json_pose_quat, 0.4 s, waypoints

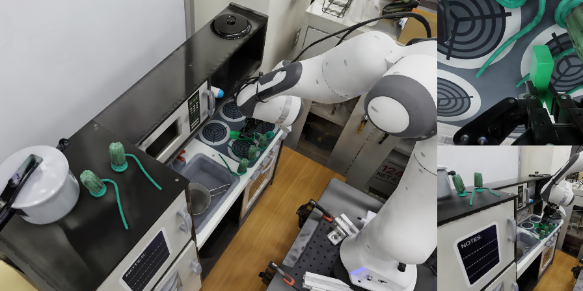R 526 -160 31, 33 13 -93, -37 93 0, 15. Camera 215 506 964, 31 -50 -81, -85 -53 0
{"arm": {"position": [0.526, -0.160, 0.031], "rotation": [0.178, -0.184, 0.966, 0.034], "gripper": 0.015}}

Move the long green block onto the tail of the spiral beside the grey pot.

{"arm": {"position": [0.521, -0.184, 0.068], "rotation": [0.176, -0.191, 0.965, 0.034], "gripper": 0.000}}
